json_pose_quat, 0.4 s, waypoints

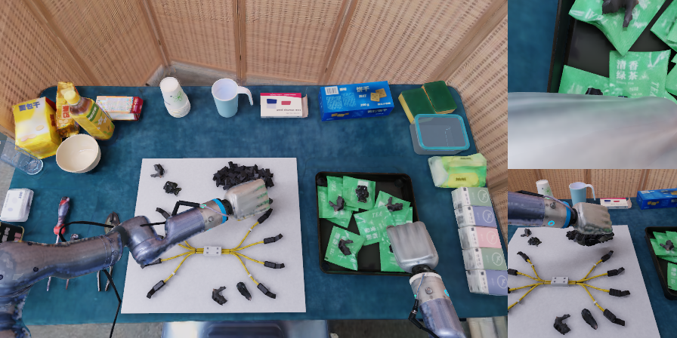R 321 -384 66, 0 0 -100, 97 23 0, 15, tips -21 93 113, -38 112 136, -48 81 99, -53 75 77, -67 75 62. L 439 -9 56, 22 6 -97, 25 -97 0, 47, tips 0 84 128, 16 125 148, 21 86 90, 34 80 75, 51 84 68. Camera 222 -29 840, 37 1 -93, 1 -100 0
{"right": {"position": [0.321, -0.384, 0.066], "rotation": [0.000, 0.622, 0.783, 0.001], "gripper": 0.015, "thumb": [-0.021, 0.093, 0.113], "index": [-0.038, 0.112, 0.136], "middle": [-0.048, 0.081, 0.099], "ring": [-0.053, 0.075, 0.077], "little": [-0.067, 0.075, 0.062]}, "left": {"position": [0.439, -0.009, 0.056], "rotation": [0.015, -0.985, -0.123, -0.116], "gripper": 0.047, "thumb": [0.000, 0.084, 0.128], "index": [0.016, 0.125, 0.148], "middle": [0.021, 0.086, 0.090], "ring": [0.034, 0.080, 0.075], "little": [0.051, 0.084, 0.068]}}

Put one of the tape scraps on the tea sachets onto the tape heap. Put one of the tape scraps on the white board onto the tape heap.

{"right": {"gripper": 0.006}, "left": {"position": [0.465, -0.032, 0.034], "rotation": [0.017, -0.982, -0.140, -0.126], "gripper": 0.037}}
